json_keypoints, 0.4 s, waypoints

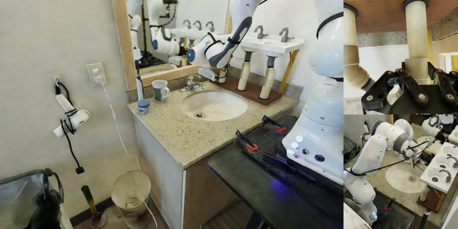R 639 -201 159, 18 -93 -31, 98 16 8, 49. Camera -159 633 489, 74 -40 -55, -48 -88 -1
{"arm": {"points": [617.3, -89.0, 197.0, 604.6, -206.5, 156.7, 672.4, -195.4, 162.1]}}

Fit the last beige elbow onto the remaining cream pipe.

{"arm": {"points": [630.8, -102.8, 194.8, 633.3, -208.9, 137.1, 661.5, -204.6, 137.4]}}
